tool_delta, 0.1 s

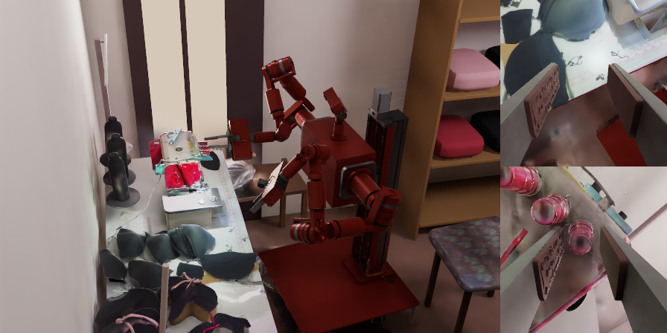R -168 1303 2128, -98 0 -20, -14 -70 70, 28. L 19 1320 1736, -55 82 14, 24 -1 97, 39. Base. Head -11 31. Camera 1521, 0 55 83, 100 0 0

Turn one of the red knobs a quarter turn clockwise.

R500499505500500500479 L500500500500500500499 E501499
